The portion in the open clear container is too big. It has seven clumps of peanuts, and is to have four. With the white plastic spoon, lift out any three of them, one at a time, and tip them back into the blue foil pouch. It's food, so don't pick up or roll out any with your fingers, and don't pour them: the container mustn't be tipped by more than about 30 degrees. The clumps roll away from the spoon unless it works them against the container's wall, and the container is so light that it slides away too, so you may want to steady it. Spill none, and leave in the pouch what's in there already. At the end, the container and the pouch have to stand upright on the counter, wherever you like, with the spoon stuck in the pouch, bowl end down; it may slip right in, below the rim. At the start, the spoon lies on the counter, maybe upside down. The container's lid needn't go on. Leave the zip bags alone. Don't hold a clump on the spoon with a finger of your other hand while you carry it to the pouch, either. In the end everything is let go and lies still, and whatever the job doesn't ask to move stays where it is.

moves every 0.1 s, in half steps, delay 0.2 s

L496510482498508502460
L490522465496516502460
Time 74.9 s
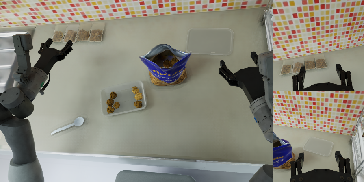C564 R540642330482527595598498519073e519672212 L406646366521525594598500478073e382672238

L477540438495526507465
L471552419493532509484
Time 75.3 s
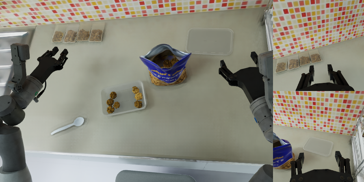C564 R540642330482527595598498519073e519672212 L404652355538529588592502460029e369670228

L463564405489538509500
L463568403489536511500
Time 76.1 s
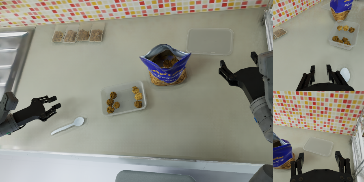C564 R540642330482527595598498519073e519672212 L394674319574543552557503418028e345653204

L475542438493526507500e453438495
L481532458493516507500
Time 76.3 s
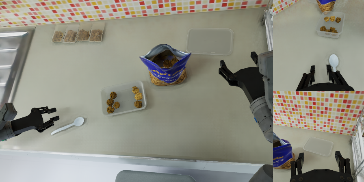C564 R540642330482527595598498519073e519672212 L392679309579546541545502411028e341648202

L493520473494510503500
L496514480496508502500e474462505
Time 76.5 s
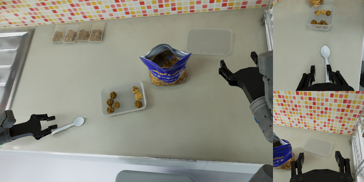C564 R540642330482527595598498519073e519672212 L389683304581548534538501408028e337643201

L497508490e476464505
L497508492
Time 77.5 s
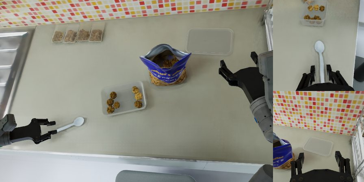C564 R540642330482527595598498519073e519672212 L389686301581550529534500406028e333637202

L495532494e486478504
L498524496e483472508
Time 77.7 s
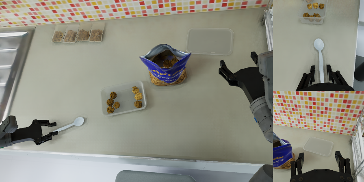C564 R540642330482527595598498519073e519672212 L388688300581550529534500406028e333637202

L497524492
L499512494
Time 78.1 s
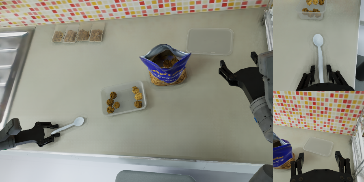C564 R540642330482527595598498519073e519672212 L388693300581550529534500406028e332634203

hold
L502502500502500500473
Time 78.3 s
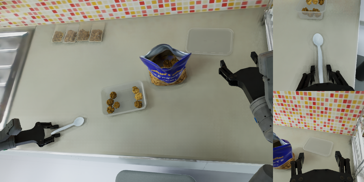C564 R540642330482527595598498519073e519672212 L388693300581550529534500406028e332634203

L504504502502500500473
L504502500500500498484
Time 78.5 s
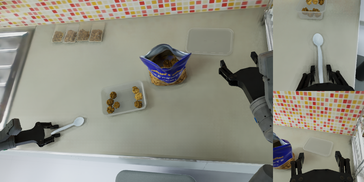C564 R540642330482527595598498519073e519672212 L388693300581550529534500406023e332635203

L502502500500500500493e494492503
L506478503500500498493e491482505
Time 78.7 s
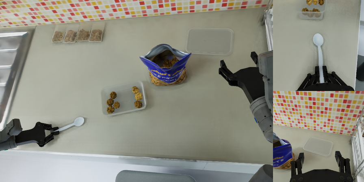C564 R540642330482527595598498519073e519672212 L388693300582550529534500406009e332635203

L515454506500502496493
L548450531503508488493
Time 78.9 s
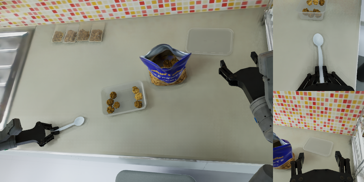C564 R540642330482527595598498519073e519672212 L388692300582549530534500406009e331634204

L578460552504514479493
L589464561504516481493
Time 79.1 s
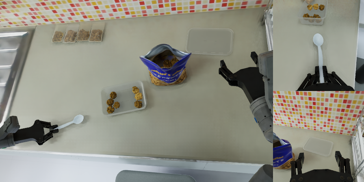C564 R540642330482527595598498519073e519672212 L391687301583547529533499406009e330633206

L591460562504516485493e508530592
L584452549503514508493e501506582
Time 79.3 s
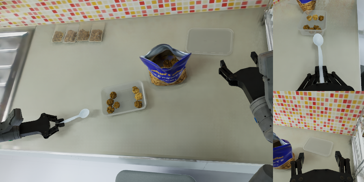C564 R540642330482527595598498519073e519672212 L399684306588541525528497404009e330635213

L577450538501514528493
L567444523501512542493
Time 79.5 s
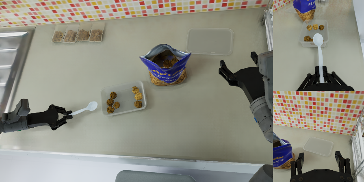C564 R540642330482527595598498519073e519672212 L408681312590539521524497403009e330637222

L560444515501510548493
L556442512502510552493
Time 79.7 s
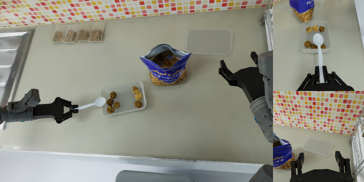C564 R540642330482527595598498519073e519672212 L415677315585550516520498402009e330636229

L558440514502510550493
L562438513501510548493
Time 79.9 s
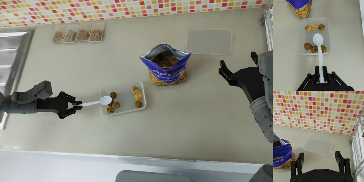C564 R540642330482527595598498519073e519672212 L419673316574566513518500402009e332635238

L562438513501512548493e556428647
L556444512501512546493e559402636
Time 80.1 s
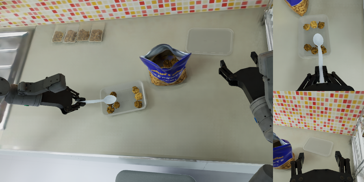C564 R540642330482527595598498519073e519672212 L424669317561579511515502401009e335633250

L544452515501508546493
L534464512502506532493
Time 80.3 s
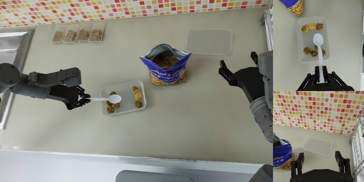C564 R540642330482527595598498519073e519672212 L430664317548587508511503401009e341627264

L519474512502504522493
L509486507502502514493e514404521
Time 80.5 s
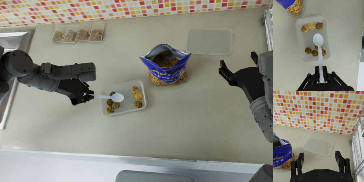C564 R540642330482527595598498519073e519672212 L435659318533594506507504400009e347614275

L501490510503500512493e511426511
L499494506503500506493
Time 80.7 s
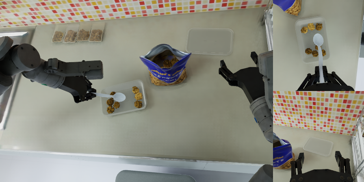C564 R540642330482527595598498519073e519672212 L436657319529596505506503400009e350605278

L500498504
hold
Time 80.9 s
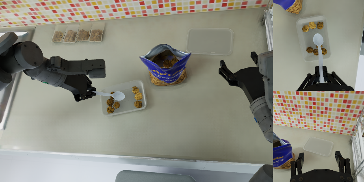C564 R540642330482527595598498519073e519672212 L436657320527596506506505400009e350600279

hold
L506518503494506501493
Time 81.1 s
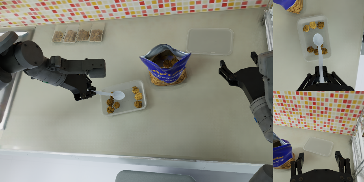C564 R540642330482527595598498519073e519672212 L436657320527596506506505400009e350600279

L511536509488510503493
L515558512486514504493
L517570512484514504493
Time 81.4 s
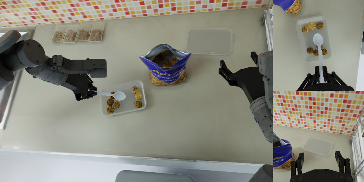C564 R540642330482527595598498519073e519672212 L437659320527596503503502400009e352600280

L511570505488508503493e528496517
L508562501e515494508
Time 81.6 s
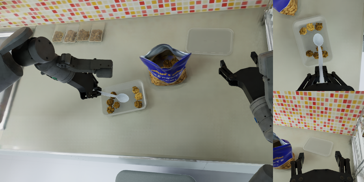C564 R540642330482527595598498519073e519672212 L439664321526597497498497400009e355600282

L500542502
L502530498
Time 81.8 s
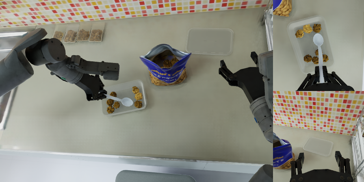C564 R540642330482527595598498519073e519672212 L440671322525597493496494400009e358601284

L520516496
L536506494e526492513
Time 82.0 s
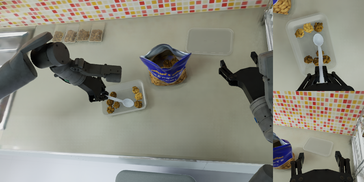C564 R540642330482527595598498519073e519672212 L440675322524597494496494400009e359601284

L546500493e532486517
L540500498
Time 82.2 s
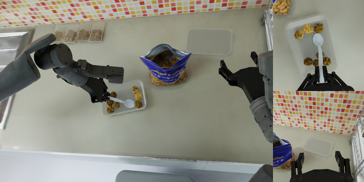C564 R540642330482527595598498519073e519672212 L442676322525597493496494400009e360601285

L524508497499500490493
L510514499498500478493
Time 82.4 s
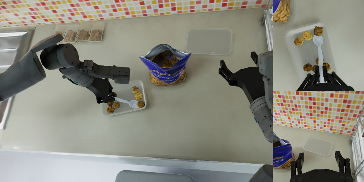C564 R540642330482527595598498519073e519672212 L447676321524597493496494400009e363601287

L496522498497498474493
L498520496495500474493
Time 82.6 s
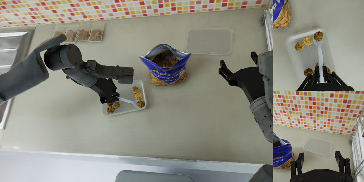C564 R540642330482527595598498519073e519672212 L449678321531595493495494400009e362603286

L496506496495500474493
L492494501495498476493
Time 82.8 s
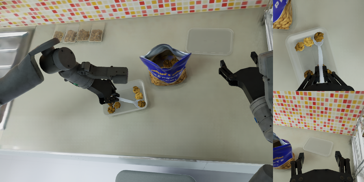C564 R540642330482527595598498519073e519672212 L449679321538592492495494400009e358606284

L490488501498498478493
L492486499498500478493
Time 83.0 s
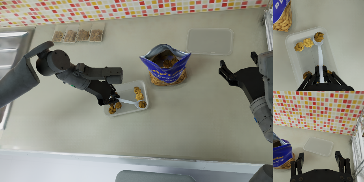C564 R540642330482527595598498519073e519672212 L448679321548587491494492400009e354609281

L492466501497498476493
L490446503495498474493
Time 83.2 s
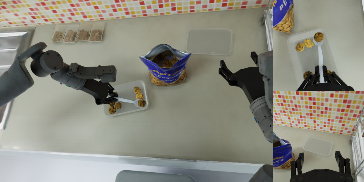C564 R540642330482527595598498519073e519672212 L448677321554583490493492401009e350610279

L506418515500500484493
L521400528503500494493
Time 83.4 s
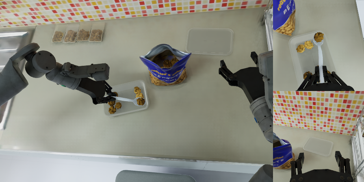C564 R540642330482527595598498519073e519672212 L447672321562578489493491401009e348610277

L538382536
L538382538504500502493
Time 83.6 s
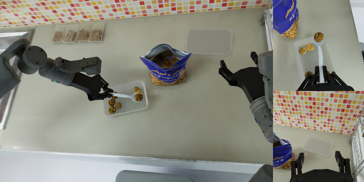C564 R540642330482527595598498519073e519672212 L448666322563577489493491401009e347608276

L541384540506500503493
L545384539508500503493
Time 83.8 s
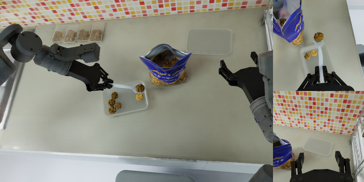C564 R540642330482527595598498519073e519672212 L451655326563577489493492401009e351604279

L560410552519500508493
L575432562530500515493
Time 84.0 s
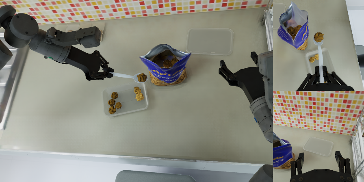C564 R540642330482527595598498519073e519672212 L455644329562578490493493400009e356599283

L572466550530502517493
L561486540526502515493
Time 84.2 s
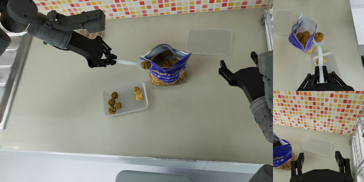C564 R540642330482527595598498519073e519672212 L463634337558581499494503400009e365592287

L535498524515500510493
L522498514509500505493
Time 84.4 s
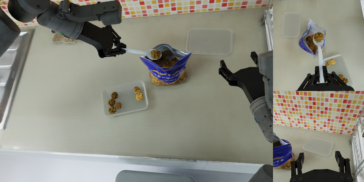C564 R540642330482527595598498519073e519672212 L468633340555584505493511401009e370589288

L507500509
hold
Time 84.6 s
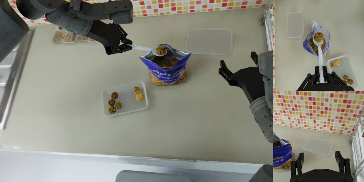C564 R540642330482527595598498519073e519672212 L472632342552585509492515401009e374588289

Le500490498
Le500490498
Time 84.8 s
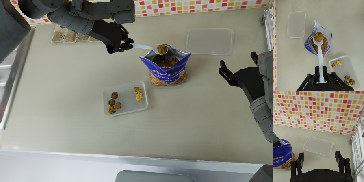C564 R540642330482527595598498519073e519672212 L472632343552585510492516402009e375587290

hold
hold
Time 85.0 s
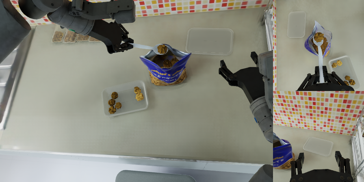C564 R540642330482527595598498519073e519672212 L472632343552585510492516402009e375587290

hold
hold
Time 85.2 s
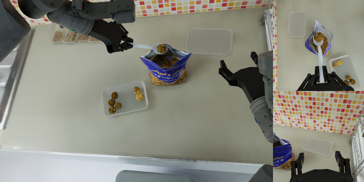C564 R540642330482527595598498519073e519672212 L472632343551585510492516402009e375587289

hold
hold
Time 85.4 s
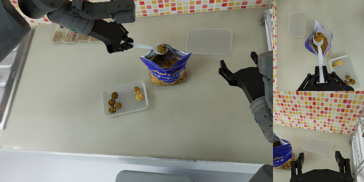C564 R540642330482527595598498519073e519672212 L472632343552585510492516402009e375587289

hold
L504500500507504505493
